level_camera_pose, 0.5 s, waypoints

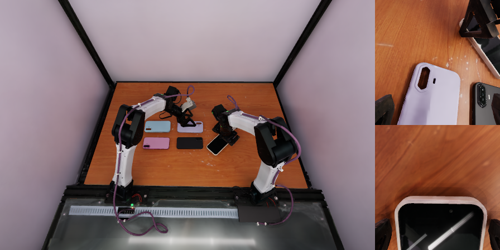R 199 835 429, 16 98 13, 69 -2 -72, 89. L 15 782 512, 78 62 -11, 16 -35 -92, 88. Camera 851, -1 85 52, 100 2 0
R550709357516598513569498428089 L504695378578562489516465408088

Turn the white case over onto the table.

R550709357516598513568498427034 L504695378578562489516465408089
